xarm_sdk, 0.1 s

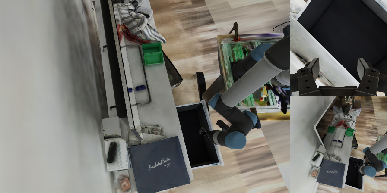R 258 371 559, 14 -19 -97, -77 59 -23, 54. Camera 621 479 1615, -1 -32 -95, -100 1 1
arm.set_servo_cartesian([257.6, 370.8, 558.8, -166.9, -4.0, -128.4])
arm.set_gripper_position(538)

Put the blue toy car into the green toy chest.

arm.set_servo_cartesian([316.8, 321.2, 581.9, -168.5, 0.9, -137.3])
arm.set_gripper_position(539)
